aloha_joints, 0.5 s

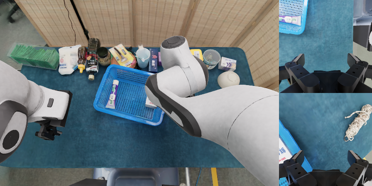R joints 3 10 10 -125 -16 120 14, 481 -181 165, -19 -26 -94, -54 -77 33, 85. L joints 0 -41 0 -154 0 113 45, 329 250 314, 0 1 -100, -100 0 0, 85. Camera 231 -21 843, 37 3 -93, 7 -100 0
[-0.004, -0.709, -0.002, -2.687, 0.003, 1.977, 0.780, 1.00, 0.053, 0.181, 0.180, -2.189, -0.285, 2.088, 0.240, 1.00]

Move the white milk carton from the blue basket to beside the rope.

[-0.004, -0.709, -0.002, -2.687, 0.003, 1.977, 0.780, 1.00, 0.138, 0.321, 0.244, -2.015, -0.367, 2.077, 0.133, 1.00]
